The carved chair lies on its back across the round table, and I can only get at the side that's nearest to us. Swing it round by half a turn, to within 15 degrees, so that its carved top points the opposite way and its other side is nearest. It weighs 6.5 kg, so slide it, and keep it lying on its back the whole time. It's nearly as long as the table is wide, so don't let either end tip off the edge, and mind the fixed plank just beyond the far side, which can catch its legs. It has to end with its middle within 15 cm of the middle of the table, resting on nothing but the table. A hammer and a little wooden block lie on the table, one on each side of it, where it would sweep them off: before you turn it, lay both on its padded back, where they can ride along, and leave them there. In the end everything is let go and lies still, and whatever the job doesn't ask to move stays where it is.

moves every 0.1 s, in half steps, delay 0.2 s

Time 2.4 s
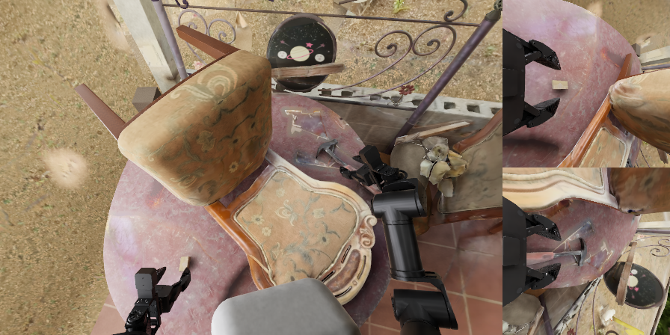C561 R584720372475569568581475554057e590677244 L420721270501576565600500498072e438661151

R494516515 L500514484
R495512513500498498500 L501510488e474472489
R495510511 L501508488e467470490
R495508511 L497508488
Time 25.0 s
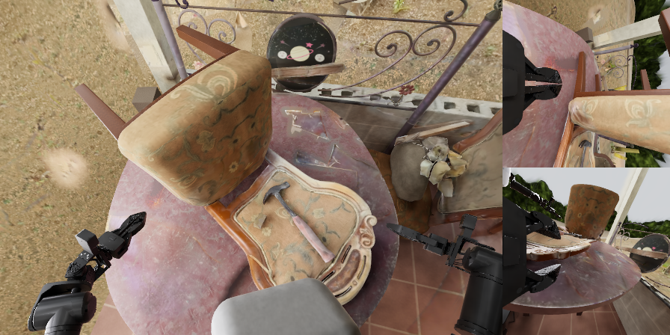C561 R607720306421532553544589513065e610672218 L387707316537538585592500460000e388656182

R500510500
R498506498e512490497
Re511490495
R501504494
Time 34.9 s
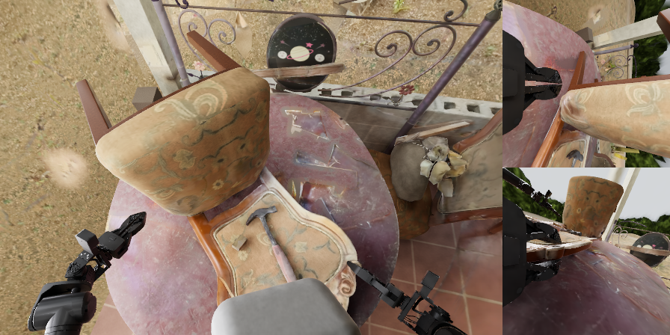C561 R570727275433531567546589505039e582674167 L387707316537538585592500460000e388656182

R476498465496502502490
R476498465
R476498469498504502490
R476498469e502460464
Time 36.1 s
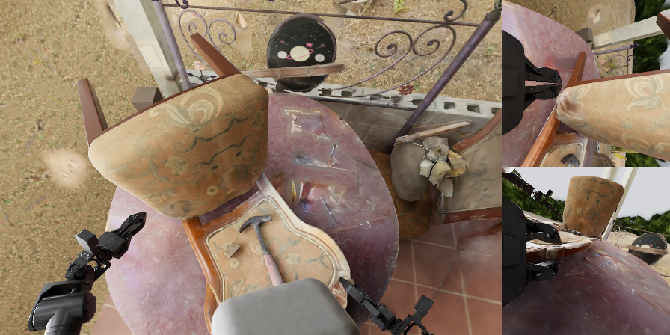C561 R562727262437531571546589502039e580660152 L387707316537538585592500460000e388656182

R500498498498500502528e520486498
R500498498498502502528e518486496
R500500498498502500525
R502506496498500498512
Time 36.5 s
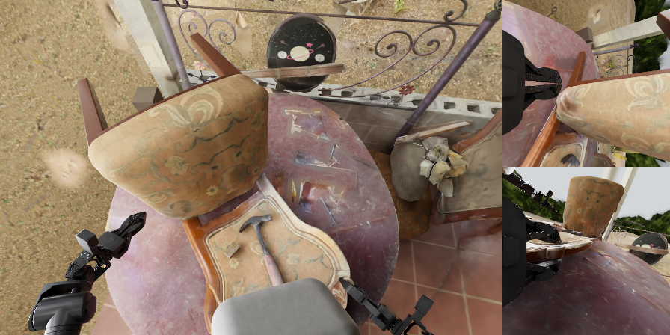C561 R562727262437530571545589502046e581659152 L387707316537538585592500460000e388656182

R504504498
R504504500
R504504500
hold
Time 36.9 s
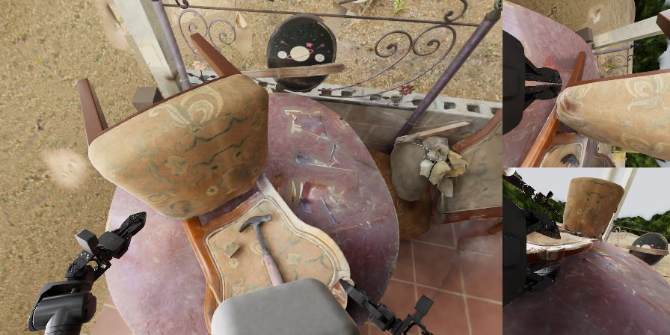C561 R562726262436531571545589502065e582658152 L387707316537538585592500460000e388656182

R511496489
R519490477
R532486466
R534486464e524458485
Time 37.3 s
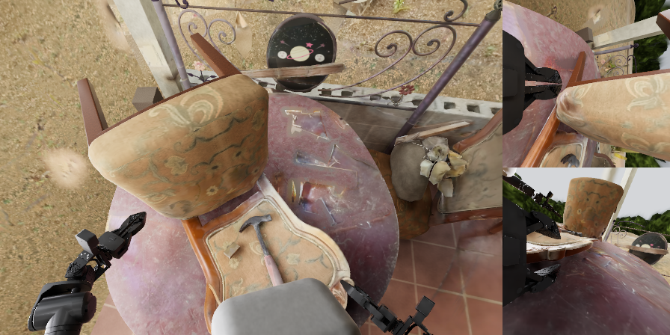C561 R563726261437531571545589502065e583657151 L387707316537538585592500460000e388656182

R532488468e527458487
R517496478
R516496482
R516492484
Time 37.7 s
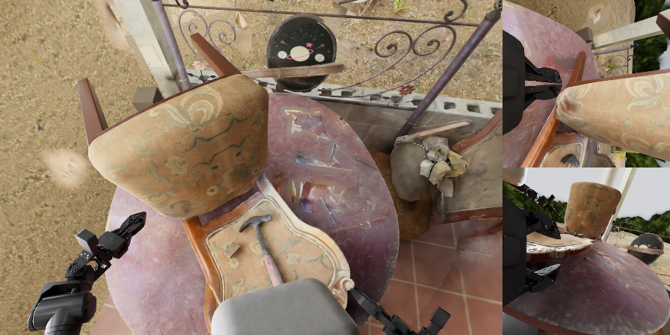C561 R569723255437531571545589502065e586650149 L387707316537538585592500460000e388656182

R518494484
R515494488e516478496
R511496491e518480498
R506500487
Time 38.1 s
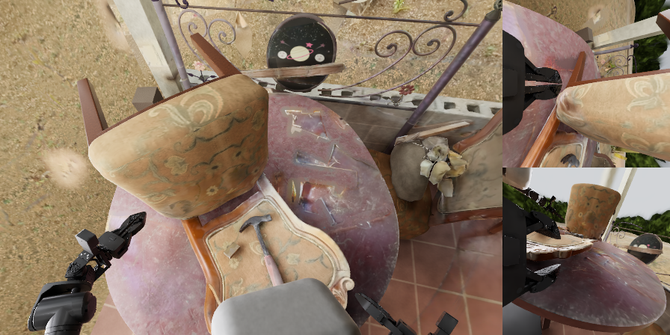C561 R571722252437531571545589502065e587648148 L387707316537538585592500460000e388656182

R507498489
R509496491
R511496493
R507498495
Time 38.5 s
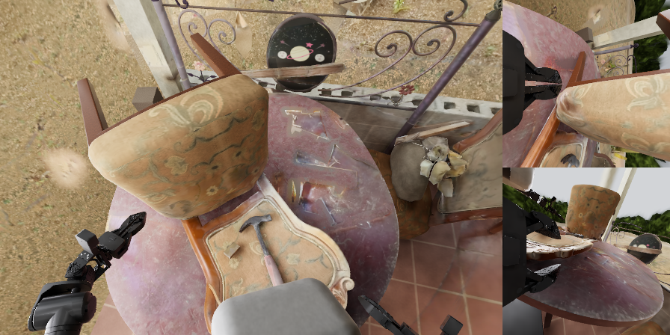C561 R573721250437531571545589502065e589645147 L387707316537538585592500460000e388656182

R504500498
hold
Re508494501
Re508494501
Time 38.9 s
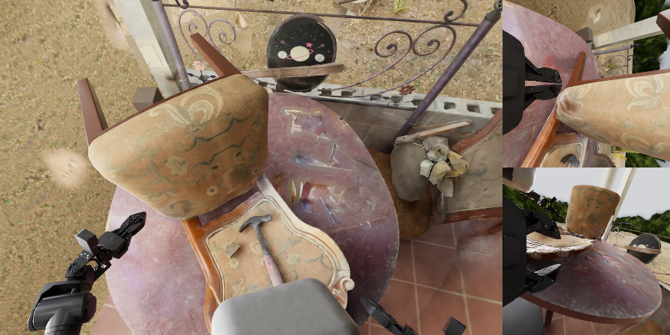C561 R574721249437531571545589502065e589644147 L387707316537538585592500460000e388656182

hold
hold
hold
hold
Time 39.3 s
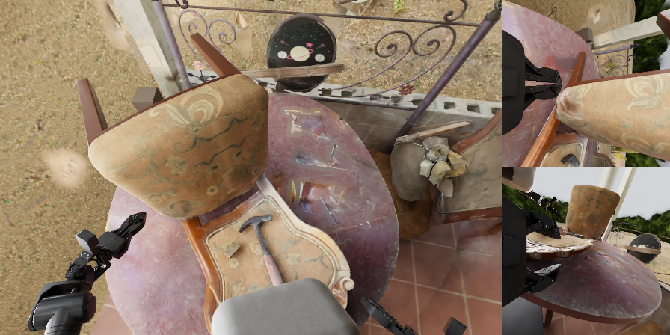C561 R574721249437531571546589502065e590643147 L387707316537538585592500460000e388657182

R507498505502498498495 L517498510
R511496511503496496495 L535496522
R516494514505496493490 L543494525
R516494516507496493492 L541494521
R516496516505496493489 L528498515
R516496516505494493492 L519498510
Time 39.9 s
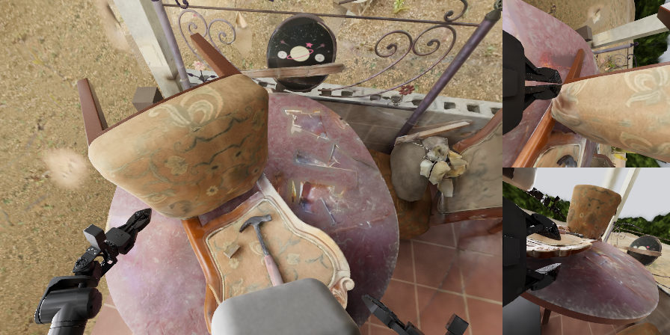C561 R576721250436531570548588505058e592644148 L393706320537538585592500461000e387657183

R518496514505494493489 L513500508
R518494514507496493492 L513500508
R516494516507496493489 L513500508
R516496516505494493492 L513500506
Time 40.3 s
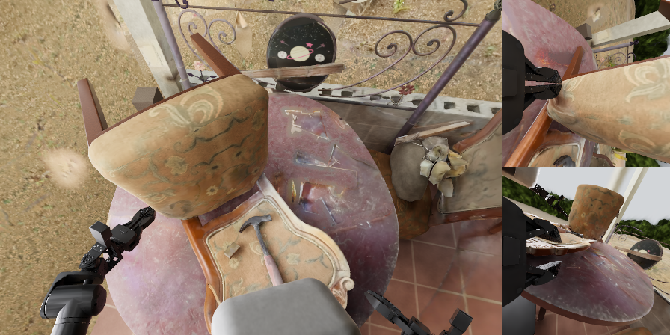C561 R579720253435532569552585510047e595645150 L396706322537538585592500460000e387658184

R516494516505494491489 L513498506e506510501
R516494516505496491492 L513496505e506510501
R516494514505496493489 L512494503
R514494516507494493492 L510496503
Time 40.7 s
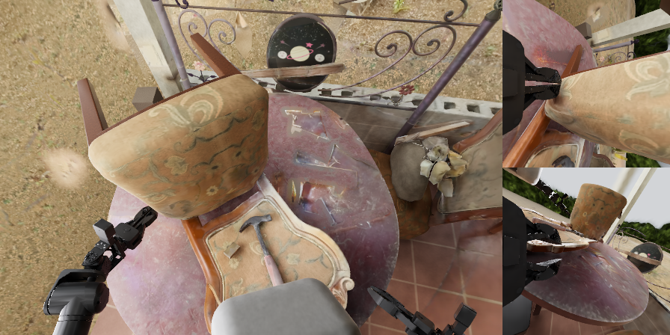C561 R582719255434533568555582514035e597645152 L398706323537538585592500460000e387659185

R516494516507494493489 L506498501
R514494516507494493492 L508498501
R516496516505496493488 L508498503
R516496516505496493491 L510498503
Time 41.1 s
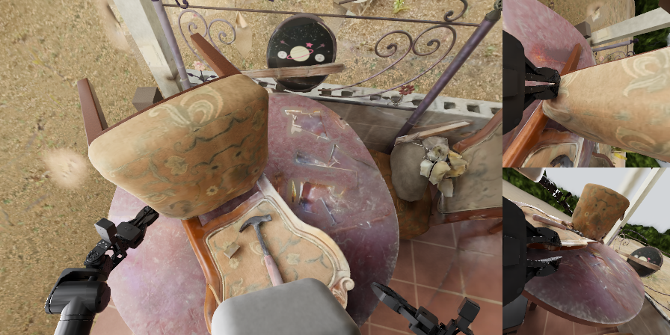C561 R584718258433533567558579520024e599646154 L400705324537538585592500460000e388659185

R518494514507494491489 L513498508502502500500
R520494512507494491493 L514498512
R518496512505496493495 L514500514500502500500
R513498510505496493500 L512502515500504500500
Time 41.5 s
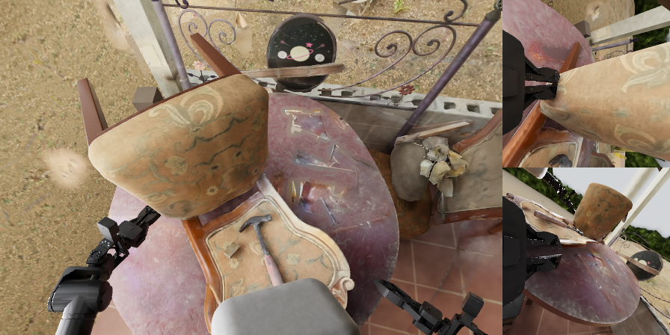C561 R588718260433534566562575525012e601647156 L402705325538538585591500459000e388660186

R511498511505496493500 L516500516
R513498510505496493500 L524496519502506500500
R513496510505494493492 L533492522502508498500
R513496510505494493493 L535488522502508498500
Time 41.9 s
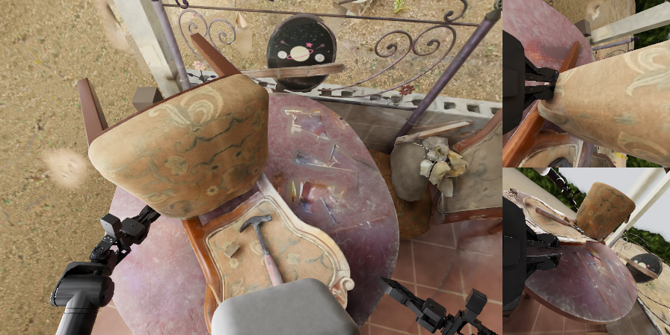C561 R590718262432535565564571529007e603647157 L402706327538539584591500459000e387660189

R511498511505496493500 L535488522502508498500
R509500511505496495500 L535488522504508498500
R507500511505496495500 L537488522504510498500
R506500513505496493500 L537486520504510498500
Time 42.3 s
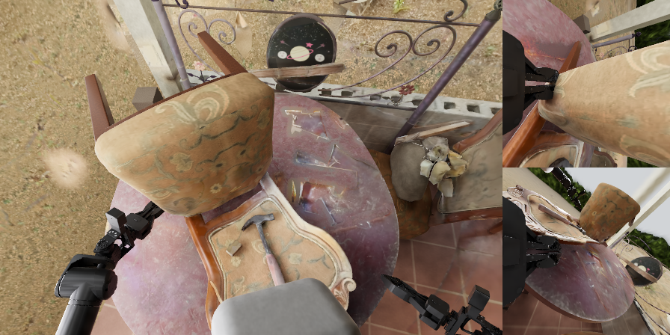C561 R592718264432536564566567533000e604648159 L405707331540539583590500457000e386661193

R503500512505494493500 L537486520504508498500
R503500512505494493500 L537486520502508498500
R505502511505496495500 L537484520502508498500
R505502511505496495500 L537484520504508498500
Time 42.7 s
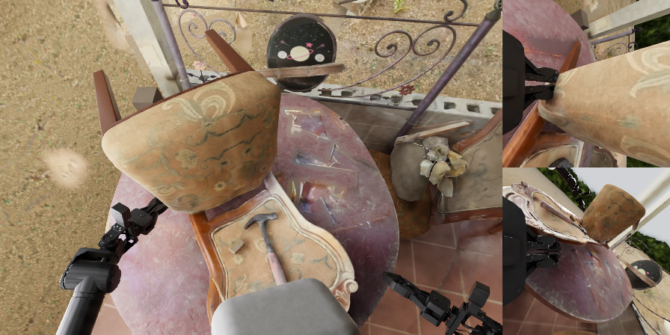C561 R594718266431537563568563538000e606649160 L409707335542539582589501454000e385662197

R503500508 L530484512504508498500
R501498506502496498500 L528484511504506498500
R501500506502496498500 L528484511504506498500
R501500508503498496500e497510504 L528484513504506498500
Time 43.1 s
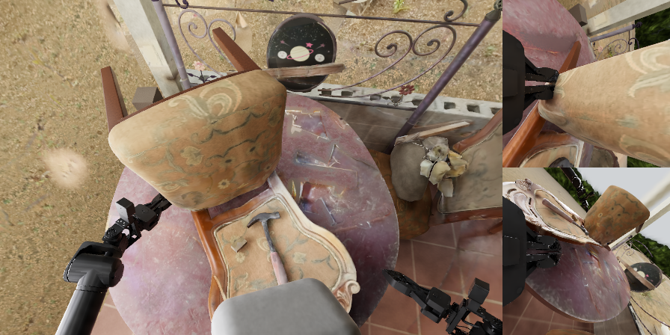C561 R595718267431537562569560541000e606650162 L412707337544539581588501452000e385662201

R501500506e494510503 L525484509502506498500
R499498510504498498500 L519484508502506498500
R500498514503496496500 L515484508504506498500
R499498512503496496500 L513484508503506496500
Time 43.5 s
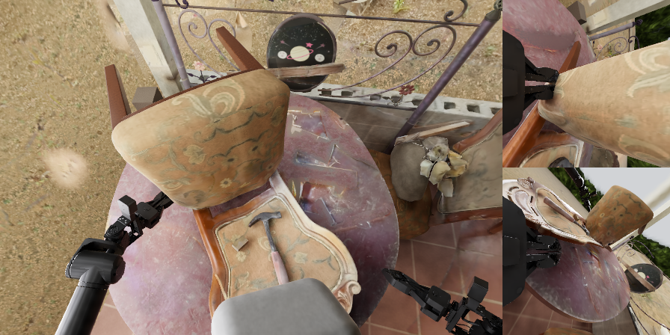C561 R595719268431538562570558542000e606651163 L413707339545540580587501451000e384662203

R501498508 L513484506
L513484505
L512484503
L512484503
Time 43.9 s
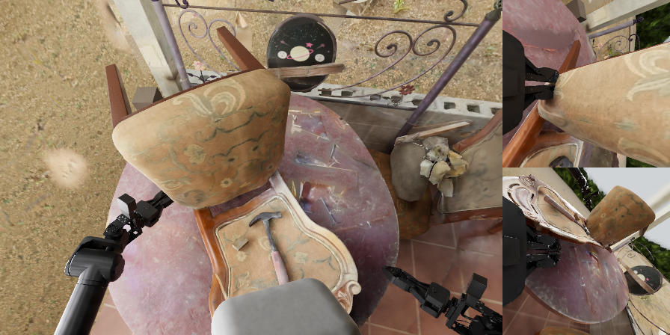C561 R595719270431538561570556544000e607651164 L413706340547539579586500449000e384662204

L512484503
L512484503
L512484503
L512484503
L512484503
L512484503
L512484503
L512484503
L512484503
R497502506502498498500 L516486502
R496502515503496496500 L521486504
R496502519505496495500 L525486505
R498502518505496495500 L529488507
R500504514503496496500 L536490512504506498500
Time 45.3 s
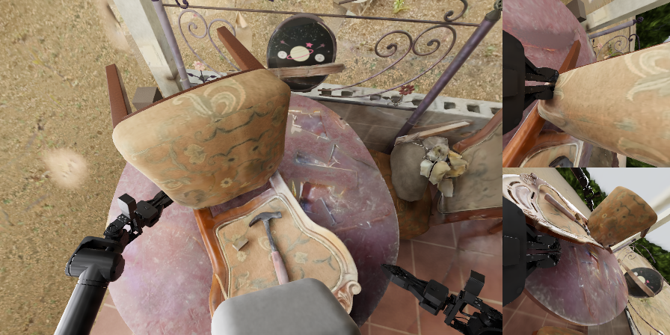C561 R594719272430538561570553547000e608652165 L414706340547539579586500449000e384662204

R503504512503496496500 L540492515504508498500
R503504512503498496500 L540492517502508498500
R503504512503498494500 L538490516502508498500
R503502510503496494500 L538490516502508498500
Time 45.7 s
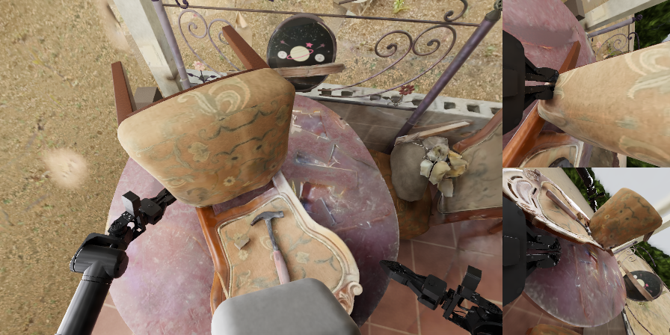C561 R595720275430539560571550550000e609653167 L417707342547539579586501448000e385663207

R501502510503496496500 L540490515502508496500
R501502510503496496500 L540488515502510496500
R501504508503498496500 L540488515504510498500
R501504510503498496500 L540488515504508498500
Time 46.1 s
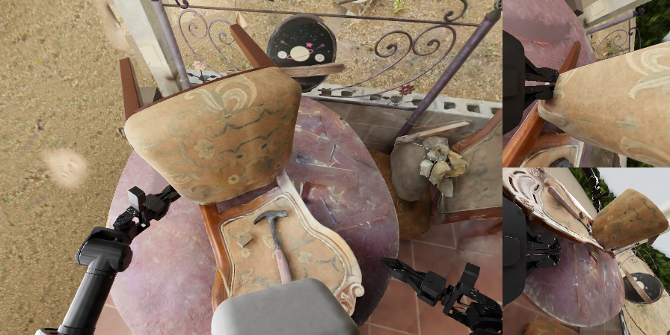C561 R595720277430540559571545553000e610654169 L420707346550539577584500446000e385664211

R501504510504498498500 L540488515502508496500
R501502510504496498500 L540488515502508496500
R501504508503496496500 L540488515503508496500
R501504510503498496500 L542490515503508496500
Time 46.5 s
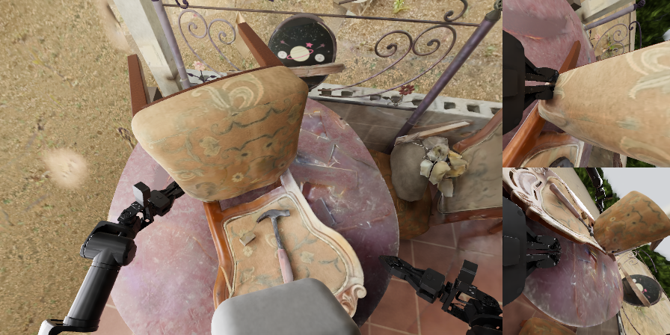C561 R595721279430541559571542556000e610655170 L424707349552539576582501443000e386665215

R501504510503498496500 L542490515502508498500
R503504510503498496500 L542488513502508498500
R503502510503496496500 L542488513502508496500
R503504510 L544488513502508496500
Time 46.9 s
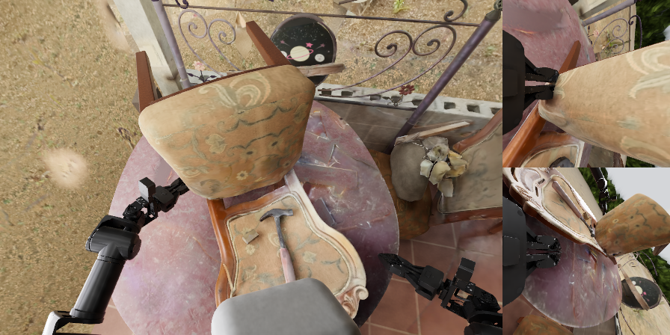C561 R596722280430541558571538559000e611656172 L428707352554540574581501441000e387666219

R501502510503498496500 L544488513503508496500
R501504510503498496500 L544490513503510496500
R501504510503496496500 L546490513502510496500
R503504510 L546488513502508496500
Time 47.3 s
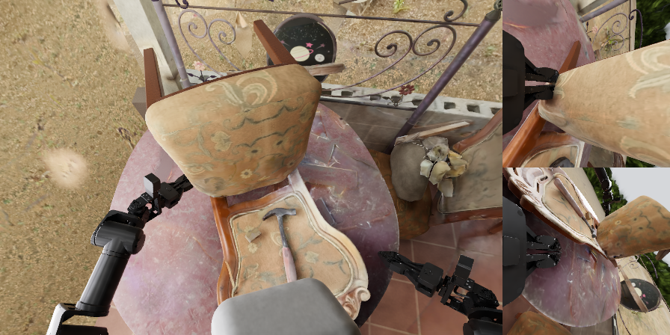C561 R596722282430542558571535561000e611656174 L432707355556540573579501439000e388667223

R503502510503498496500 L546488513502508496500e521516520
R503502510503498496500 L546488513503508496500
R503504510503496496500 L548488512503508494500
R503504510 L548488510501508494500
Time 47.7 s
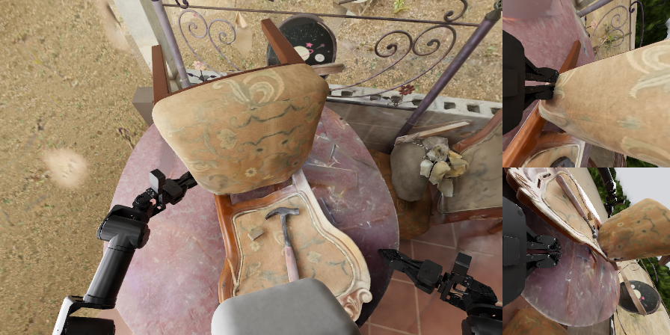C561 R597723284430543557571531563000e612657175 L437707358558540571577501436000e391669227

R501504510503498496500 L548488510502508496500
R501504510503498496500 L548488510502510496500
R503504510504498498500 L550488510502510496500
R503502510503496496500 L550486510502510496500
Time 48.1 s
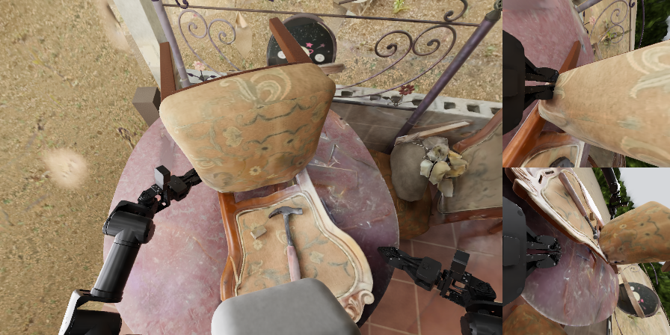C561 R597724286430544557570528565000e613658177 L441707361560540570576501435000e393670230

R503504510 L550484510503508496500
R501502508 L541484505503506496500
R500502504502500498500 L539484503501508494500
R500502504 L539486503502508496500
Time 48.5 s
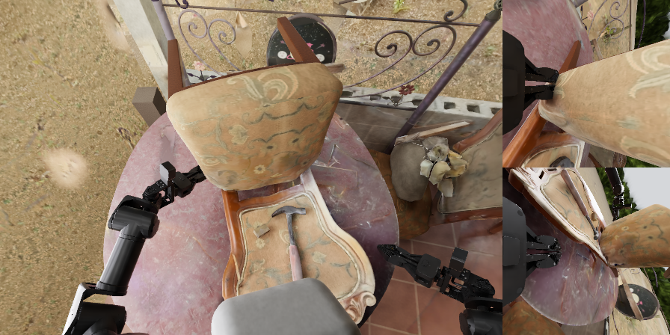C561 R598724288430544556570525567000e613659179 L445707363562540568574501432000e395670234

R500502504502498498500 L541484503503506496500
R500502504 L538484501503506496500
R499500506 L528484501502506496500
R497502506 L522484501501506494500
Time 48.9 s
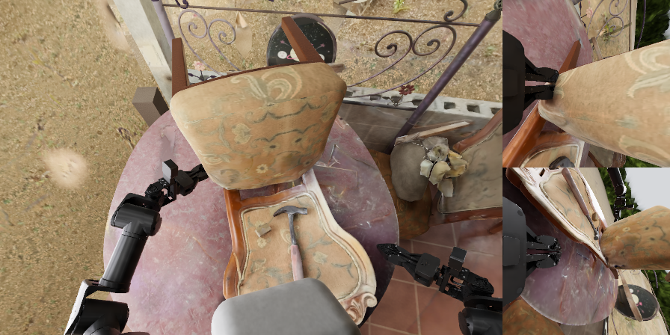C561 R598725289430545556569523568000e613659180 L447707364563540567573501432000e396671236

R497502506502498498500 L517484504501506494500
R499502506 L515484504503506496500
R500500504e494508501 L515486504503504496500
Re494508499 L516488502
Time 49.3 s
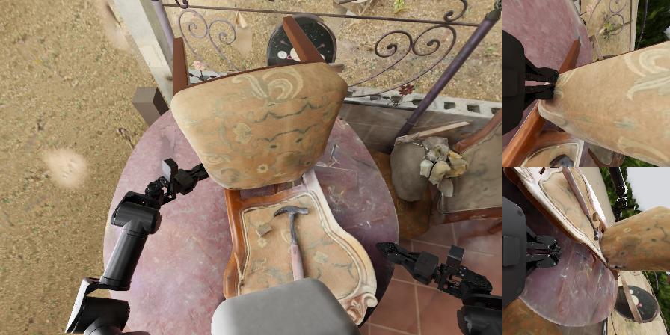C561 R597725290430545555569522569000e613660181 L448706365564540566572500430000e396670237

L516486502
L516486500
L516486500
L516486502
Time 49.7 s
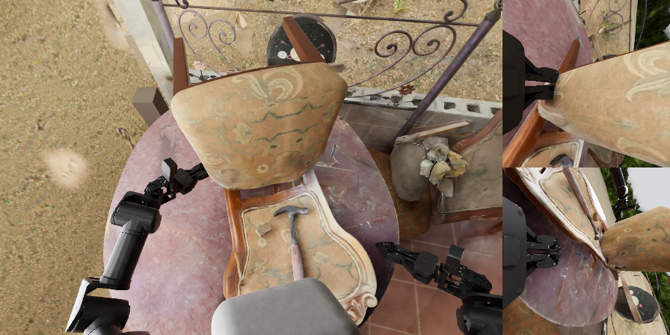C561 R597725290430545555569522569000e613661181 L448706365565539565571500430000e396670237

L516486502
L516486502
L516486500
L516486500
L516486502
L516486502
L516486502
R495502507 L524488499
R492504513502498498500 L530488498
R490504515503496496500 L538490499
R492504513 L542492499502504498500
R495506509502498498500 L547492502502508498500
R499506506502498496500 L553494506502510496500
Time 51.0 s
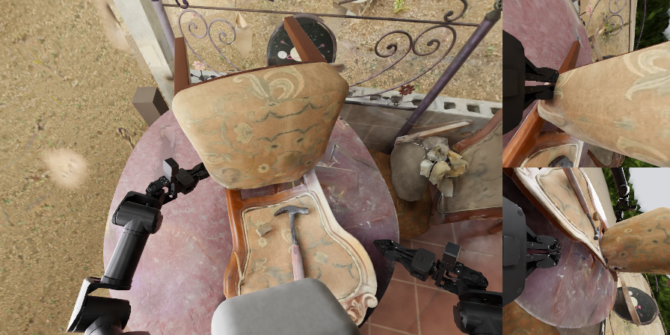C561 R596725292430545555568519570000e613661182 L449706365564539566572501431000e397671238

R501506506 L555492505501510494500
R501506506502498498500 L555490505501510494500
R501506506502498498500 L555490505502510496500
R501508506502498496500 L555488505502510496500
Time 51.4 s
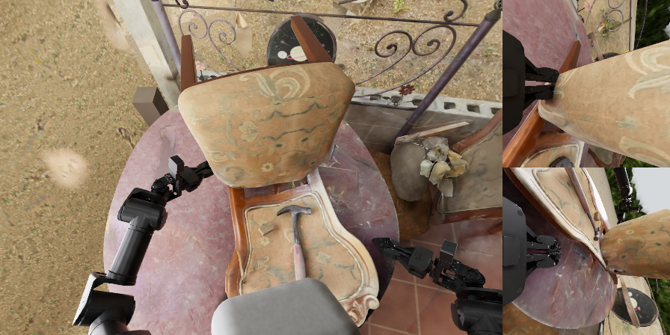C561 R595726294430546555568517571000e613662184 L453707367565540565570501429000e399671241

R501506506 L557488505502510496500
R501506506502498498500 L555488503501510494500
R503506506502498498500 L557488503501510494500
R501506506502498496500 L557488503502510496500
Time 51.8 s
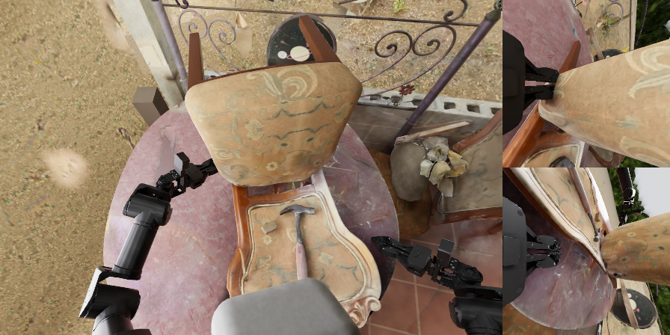C561 R595727295431546555567515572000e613663185 L458707370567540563568501427000e402671244

R501506506 L557488503502510496500
R501506506502498498500 L557486503501510494500
R501506508502496498500 L557486503501510494500
R503508506502496496500 L559486503503510496500
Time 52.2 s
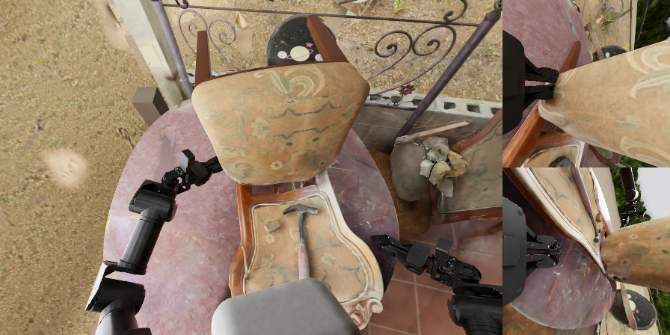C561 R595728297431547555567513573000e613663186 L462707372568540561567501425000e404671248

R503506508 L559486503503512496500
R503506506502498496500 L559486501501512494500
R501506508 L557484501501510494500
R499506510502498498500 L554484499502510496500
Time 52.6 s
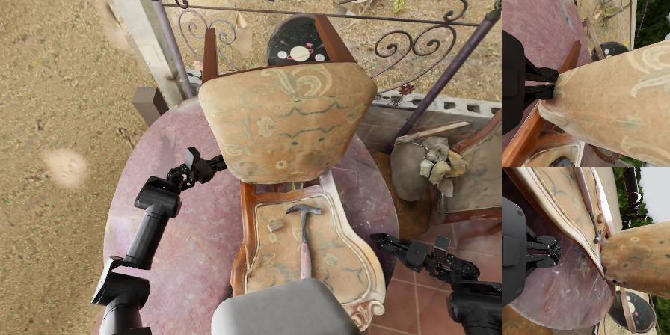C561 R595728298431547554565510575000e613664188 L467707374570540559564501423000e407671251

R497508512 L550484498502508496500
R495508513502498496500 L546486496501508494500e521508508
R494506513 L528488497501508494500
R492504515502498496500 L512490499501506494500
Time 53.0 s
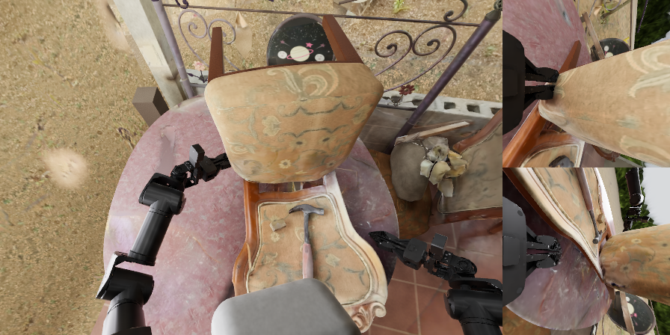C561 R595729300431548554565508576000e613665190 L471707375571540558563501422000e410671253

R490504515 L500490502502504496500
R488504516502496498500 L491490505
R488504516504496498500 L480494504
R490506517 L470502500
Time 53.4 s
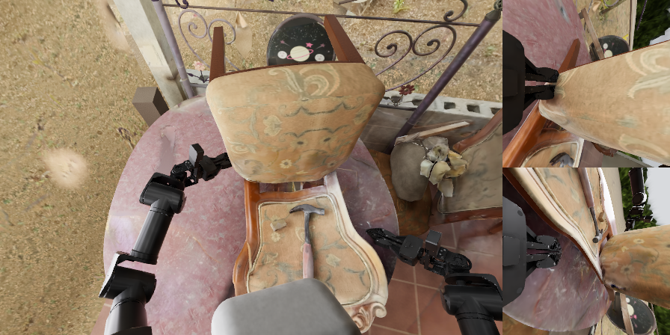C561 R593730303431549554564506576000e613666192 L472706375574538556560500420000e410671254

R490508515502498496500 L459500497
R490508515 L455498495
R490506515 L455492495
R494504513502498498500 L459492495
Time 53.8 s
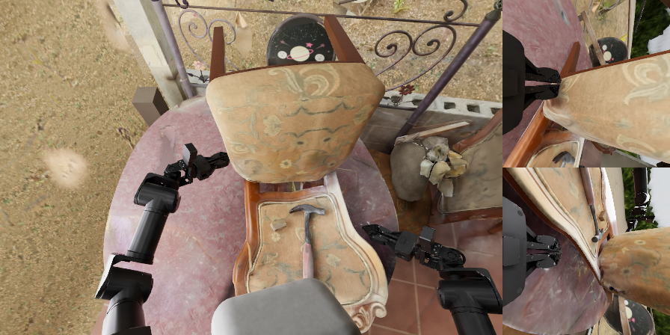C561 R591731306431549554563503578000e613667195 L466705375574537555560500420000e409670254

R495504509 L467490496
R497506506 L475490497
R497506506 L482492498
R497506504 L486492498
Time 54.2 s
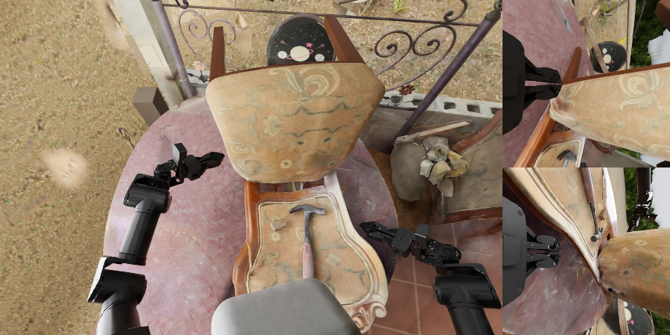C561 R589731309431549553562501579000e613668197 L458703374574538556560500420000e405668253

R498504502500500498500 L488494497
R498504502 L488494497
R496502502 L490494497
R496502502 L492494497
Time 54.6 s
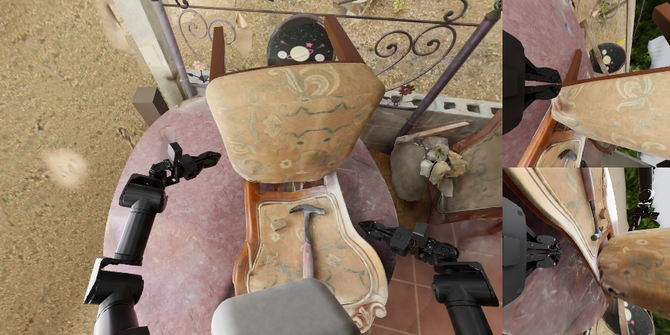C561 R589732310432550554562501578000e612668198 L455702374574538556560500420000e404667252

R496502502 L492496497
L496498498
hold
hold
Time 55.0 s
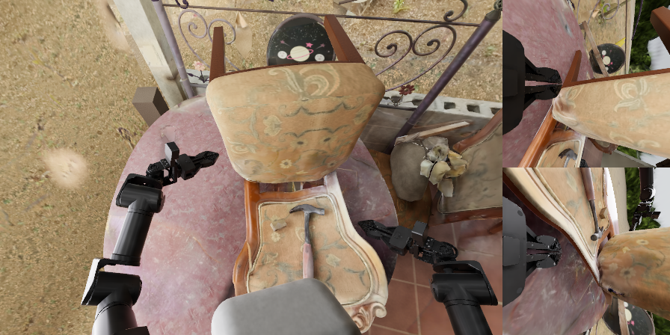C561 R588732311432550553562501578000e612668198 L453701374574538556560500420000e403667251

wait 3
R485500510 L501500488500498500500
R470500522 L501500478500496500500
R461498525 L500502470500494502500
R462498523 L502502469500494502500
R473498511 L502500469500496500500
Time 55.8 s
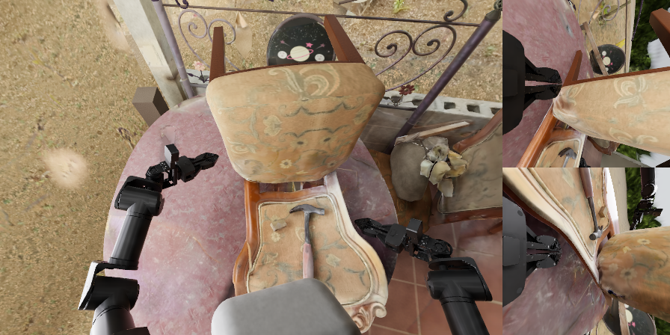C561 R585732313432550553562501578000e612669199 L453701371573538557562500421000e401668248

R482498502 L502500469498494500500
R488500499 L501500472498494500500
R486502498 L504498469500496500500
R488498497 L501502472500494502500
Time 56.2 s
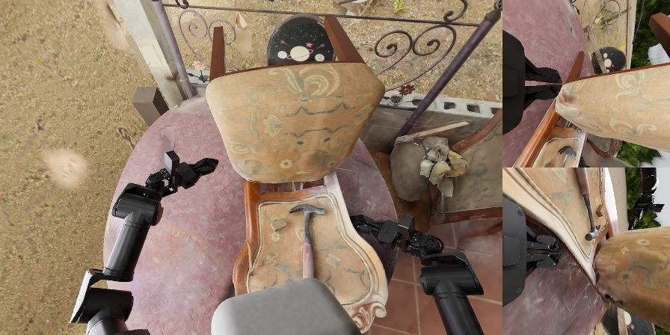C561 R580732316432550554562501578000e611670200 L454701366570538560565499424000e398669241

R483496496 L500502470500494502500
R479494494 L500500470500494500500
R477492495 L498500470498494500500
R473490493 L497500472498494500500
